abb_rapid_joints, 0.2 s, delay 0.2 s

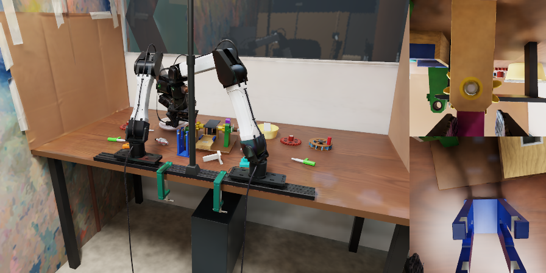R joints 71 112 95 -67 14 73, 168 113 143, 26 1 -97, -5 -100 -2, 79. L joints 7 119 78 -57 58 -82, 365 153 100, 4 -84 -53, 100 6 -2, 30. Camera -982 -405 575, 88 32 -36, 34 -94 0
T_ROB_R: MoveAbsJ [71.1,111.9,95.0,-67.1,14.0,72.6], vmax, fine, tool0;
T_ROB_R: g_MoveTo 78.7;
T_ROB_L: MoveAbsJ [7.1,119.0,77.8,-56.9,58.1,-82.0], vmax, fine, tool0;
T_ROB_L: g_MoveTo 29.6;

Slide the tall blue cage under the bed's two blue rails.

T_ROB_R: g_MoveTo 79.5;
T_ROB_L: MoveAbsJ [7.2,119.3,78.2,-58.0,58.8,-81.8], vmax, fine, tool0;
T_ROB_L: g_MoveTo 29.9;
